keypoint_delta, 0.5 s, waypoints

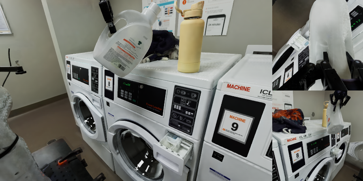R -90 -14 571, 20 98 3, -5 -2 100, 32. Camera 168, -2 40 92, 100 5 0

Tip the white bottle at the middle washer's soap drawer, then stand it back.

R477506574599452533602454470
